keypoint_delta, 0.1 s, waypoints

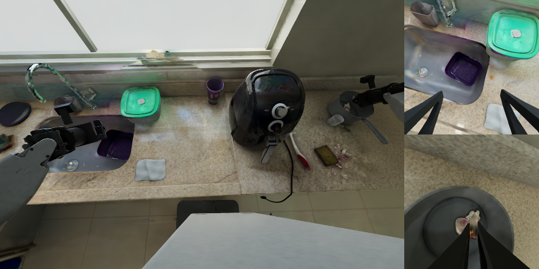R 814 651 495, 14 86 49, 94 -26 20, 12. L -409 523 242, -18 82 55, 95 0 31, 89. Base. Head 0 65. Camera 736, 1 91 41, 100 -1 0

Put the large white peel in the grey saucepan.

R498528509511497504489503500 L500500500500499501500499501 B500500500
